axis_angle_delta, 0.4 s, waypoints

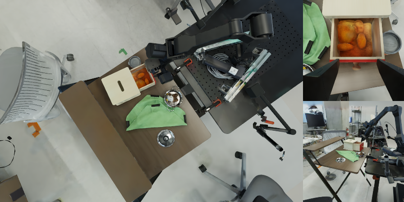R 403 -173 133, 50 -5 -87, -12 -99 -1, 61. Camera 505 -14 985, -2 -4 -100, -85 53 0

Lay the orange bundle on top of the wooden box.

position: 5.3 -0.6 0.8; rotation: 0.16 0.99 -0.02 6.8; gripper: 5.8
